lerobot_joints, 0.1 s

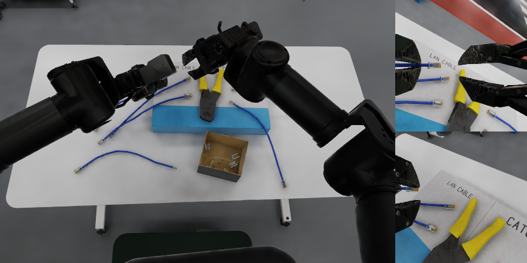R joints -68 -21 67 -68 -159 -5 -61, 637 -6 171, 33 38 -86, -74 -47 -49, 20. L joints -67 39 -76 -96 36 45 -5, 623 68 146, 62 -39 -68, -78 -44 -45, 4. Camera 131 20 862, 40 -7 -92, -2 -100 6
{"right_j1.pos": -67.9, "right_j2.pos": -20.6, "right_j3.pos": 66.7, "right_j4.pos": -67.8, "right_j5.pos": -159.0, "right_j6.pos": -5.4, "right_j7.pos": -60.9, "right_grip.pos": 22, "left_j1.pos": -66.5, "left_j2.pos": 38.9, "left_j3.pos": -76.4, "left_j4.pos": -96.2, "left_j5.pos": 35.8, "left_j6.pos": 45.4, "left_j7.pos": -5.5, "left_grip.pos": 5}

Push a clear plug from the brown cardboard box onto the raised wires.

{"right_j1.pos": -67.8, "right_j2.pos": -24.2, "right_j3.pos": 67.3, "right_j4.pos": -70.4, "right_j5.pos": -159.2, "right_j6.pos": -2.7, "right_j7.pos": -63.0, "right_grip.pos": 22, "left_j1.pos": -67.5, "left_j2.pos": 33.1, "left_j3.pos": -76.7, "left_j4.pos": -86.3, "left_j5.pos": 35.0, "left_j6.pos": 42.5, "left_j7.pos": -9.2, "left_grip.pos": 0}
